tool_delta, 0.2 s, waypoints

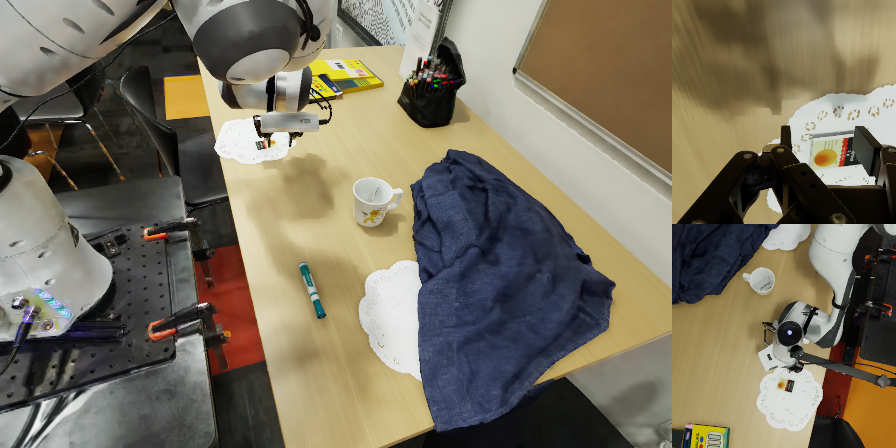R -111 601 877, -9 96 25, -97 -4 -23, 54. Camera 650, 6 72 69, 100 -8 0

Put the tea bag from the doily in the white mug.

R475508514501497493501
